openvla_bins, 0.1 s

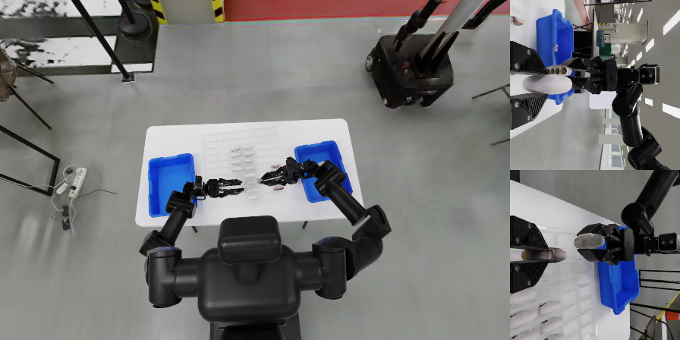R 44 51 1223, -87 23 44, -5 -92 38, 13. L -64 79 1219, 100 -6 1, 6 93 -37, 22. Camera 1328, 0 -37 -93

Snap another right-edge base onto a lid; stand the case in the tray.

122 131 125 127 116 132 0 128 128 128 128 128 128 0
